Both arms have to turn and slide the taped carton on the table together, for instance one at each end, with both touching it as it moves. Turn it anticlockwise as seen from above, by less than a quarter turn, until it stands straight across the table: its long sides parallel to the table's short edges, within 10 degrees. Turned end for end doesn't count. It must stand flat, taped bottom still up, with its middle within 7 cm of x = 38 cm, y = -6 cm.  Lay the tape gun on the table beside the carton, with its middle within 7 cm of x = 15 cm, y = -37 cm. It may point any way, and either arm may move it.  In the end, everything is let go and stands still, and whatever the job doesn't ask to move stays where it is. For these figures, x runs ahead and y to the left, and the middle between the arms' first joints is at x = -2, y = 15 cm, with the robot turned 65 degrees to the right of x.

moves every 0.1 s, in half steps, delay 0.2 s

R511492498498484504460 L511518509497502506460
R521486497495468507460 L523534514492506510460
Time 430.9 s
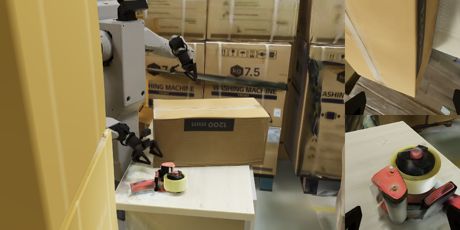C519 R484681628577539450446501416082e354666717 L531617739546581465501539592082e519612859

R532476490492462510460 L529556523492508512460e423478576
R533474483490462509460 L533574530492508518460e397512572
R544474495492462510460 L535584533489510521461e378538565
R547474498492462510476 L541594539488512522477e360558560
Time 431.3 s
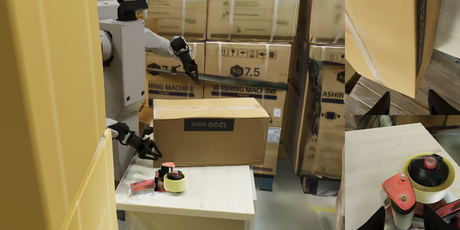C519 R489677627585541466465496406024e352667704 L534619740544581462502541591023e515612863

R554472503492462510500 L543606542486512523500e350568555
R558470501492462510500 L545616546485512525500e343572551
R562468503491462511500 L546624548485510525500e346568545
R565466503490462509500 L546630548485510528500e352562540
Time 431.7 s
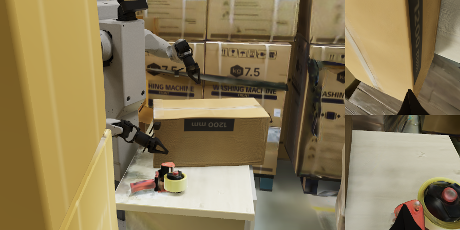C519 R499671629588545488491492401000e355667682 L537625741539582458504544590000e507616867

R543476496494478505500 L538614544488508522500e375550532
R543476496494480505500 L533610540489506521500e394542526
R550482511497474508500 L527604532491506519500e414532519
R547484514495474507500 L519582524494502517500e441522510
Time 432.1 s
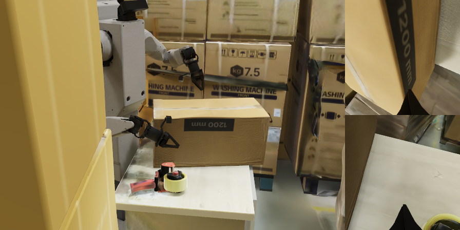C519 R510666632587549507514488402000e364665660 L543639745529582450505551586000e493623870

R552466498493478504500 L508540515498498510500
R558468504493476507500
R557478513494476508500 L500488494
R562470509494476505500e571472427 L500494494
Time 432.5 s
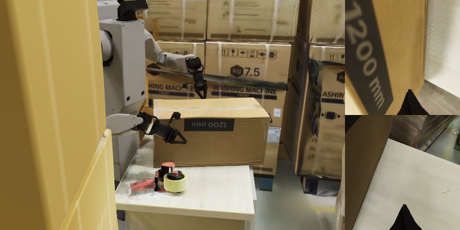C519 R519662635583553519530487405000e372662650 L545648748524583450501552586000e486626872

R563468507494474505500 L502496496
R561470507493476507500 L502496496
R565466512493474507500e585466442
R569464516493472504500
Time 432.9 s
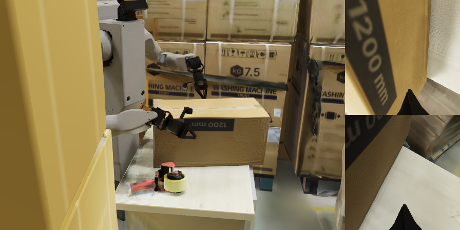C519 R530657639577556531545486412000e385657638 L545648748525583449501552585000e486626872

R569464516493474504500e591464455
R566466516494476505500e591464460
R560468518496476504500e582466469
R550474514494480503500
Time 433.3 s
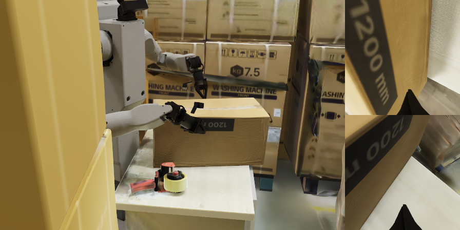C519 R541652644568560541560486421000e400652630 L545647748525582449501552585000e486626872

R538480506494486503500
R522488504497490503500
R515498508497490503500
R512502510498488504500
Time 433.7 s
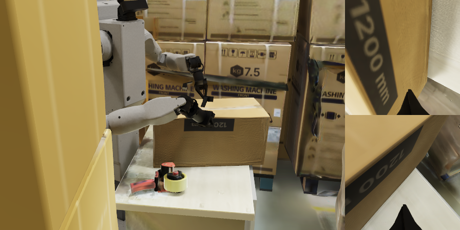C519 R549647647562562548569485429000e411647626 L545647748525582449501552585000e486626872

R509504513498488504500
R512496508497490503500
R510498508497490503500
R511496503497490503500
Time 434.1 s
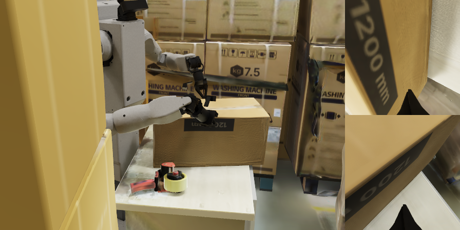C519 R550647650556564553576486436000e416644625 L545647748525582449501552585000e486626872

R508500506497490503500
R504504502
R501504499
R497506497
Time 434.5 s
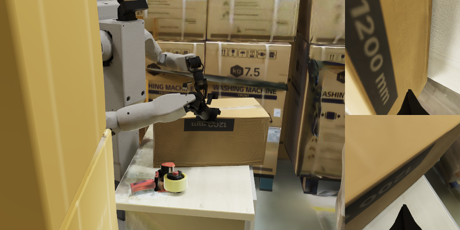C519 R552646651553565555579486440000e419643624 L545647748525582449501552585000e486626872

R497508497
R499506499
R499504499
hold
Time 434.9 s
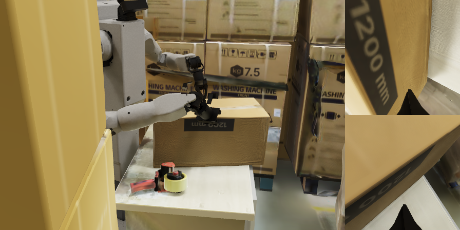C519 R552646651553565554579486440000e420642624 L545647748525582449501552585000e487626871

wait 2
R498508513 L501506477
R495516524 L501512456
R495514521 L505502463
R493512528 L517492468499500493500
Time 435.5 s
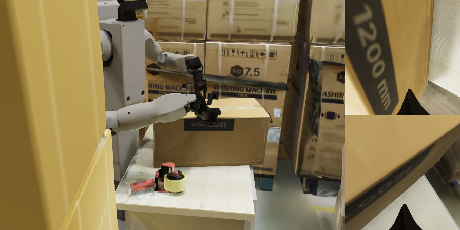C519 R552647652553565554579485440000e419643625 L542650743522583449501552585000e489626870

R498506518 L515494475
R497502524 L506500465
R499504517 L511494474
R497504524 L510494472
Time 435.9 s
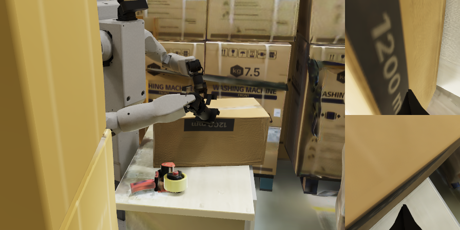C519 R551648656553565554579485441000e419644626 L544650736523582448502553585000e497627866

R497504527 L513492475
R499502528 L510496475
R497502527 L510492478
R497504538499498501500 L513492496498500504500
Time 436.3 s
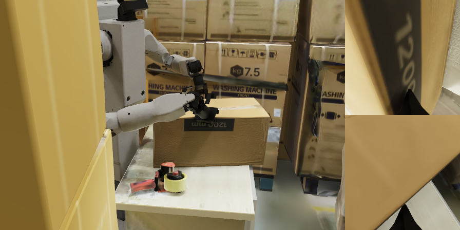C519 R551648659553566554579485440000e419645627 L544650733524583450503551586000e501628863

R494502556496494501500 L513492515498502510500
R489502583494488503500 L518496543499506514500
R485500605493482504500 L521498562503506516500
R486498586498484504500 L510504547501504513500
